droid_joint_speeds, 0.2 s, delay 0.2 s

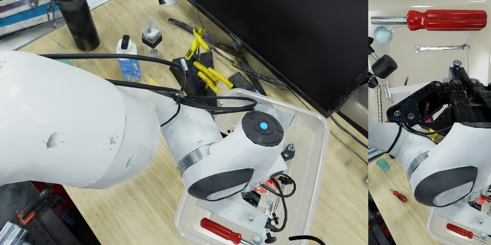R joints -13 27 -10 -120 2 143 -43, 512 -238 46, -9 -5 -99, -30 95 -2, 6. Camera 309 -282 813, 33 32 -89, 69 -72 0

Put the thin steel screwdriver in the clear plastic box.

[0.00, 0.00, 0.00, -0.01, 0.00, 0.00, 0.00, 1.00]
